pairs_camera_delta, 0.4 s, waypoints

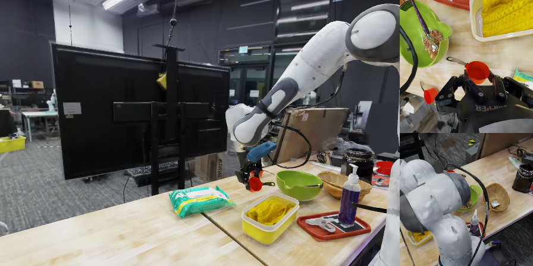R 228 220 854, 28 94 22, -78 35 -52, 60. Camera 429, 3 -98 -18

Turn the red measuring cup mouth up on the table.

position x=+7 y=+8 z=-12 rotation rx=-23.3 ry=-17.5 rz=-17.5 grip=-41
